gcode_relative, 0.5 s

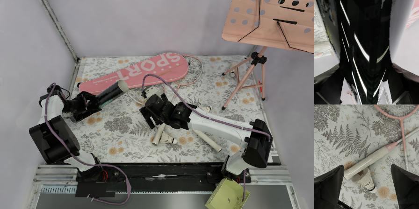R 226 28 181, 59 39 -71, 61 -79 7, 75. L 312 330 136, 42 -47 -77, 90 35 27, 66. Camera -175 -1 955, 51 3 -86, 1 -100 -3

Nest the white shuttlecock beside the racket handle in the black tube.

T1 G91 G1 X-23.6 Y-25.9 Z-30.3 A-10.8 B10.1 C12.4 S71.0
T2 G91 G1 X0.0 Y0.0 Z0.0 A0.0 B0.0 C0.0 S25.0
